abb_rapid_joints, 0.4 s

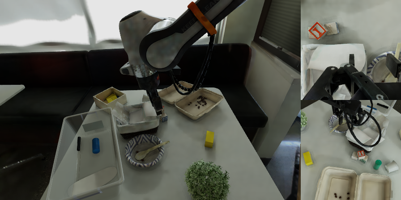R joints -13 31 27 -102 -24 121 -30, 611 88 145, -10 -14 -99, -82 58 0, 53. Camera 291 481 544, 54 -61 -57, -78 -63 -7
MoveAbsJ [-13.4,30.9,27.1,-102.5,-23.9,120.6,-30.1], vmax, fine, tool0;
g_MoveTo 52.9;

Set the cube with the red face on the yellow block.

MoveAbsJ [-21.6,27.7,28.3,-105.5,-18.4,127.4,-41.0], vmax, fine, tool0;
g_MoveTo 58.5;
